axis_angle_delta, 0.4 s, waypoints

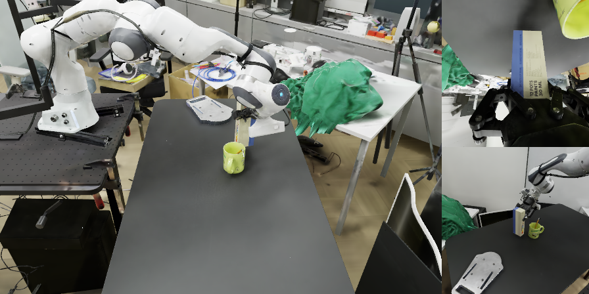R 658 14 169, -22 73 -65, -96 -28 1, 72. Camera 517 -1199 876, 3 82 -58, 100 -3 0

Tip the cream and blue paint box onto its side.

position: 0.2 0.0 -0.6; rotation: -0.86 -0.36 -0.35 0.9; gripper: 3.3
